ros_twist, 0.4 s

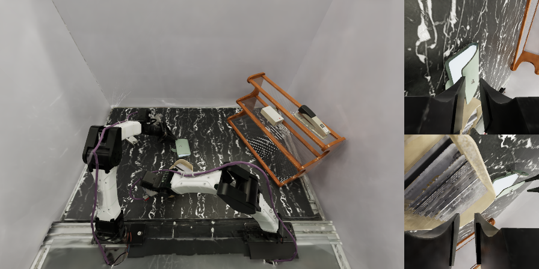R 240 88 63, 59 10 -80, 70 42 57, 21. L 453 122 57, 30 -74 -61, 12 -60 79, 19. Camera -110 -20 812, 62 -2 -79, -1 -100 1

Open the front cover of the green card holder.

right_twist: {linear: {x: 0.000, y: 0.000, z: 0.000}, angular: {x: 0.00, y: 0.00, z: 0.00}}
right_gripper: {position: 0.021}
left_twist: {linear: {x: 0.002, y: 0.003, z: -0.001}, angular: {x: 0.00, y: 0.01, z: 0.01}}
left_gripper: {position: 0.017}
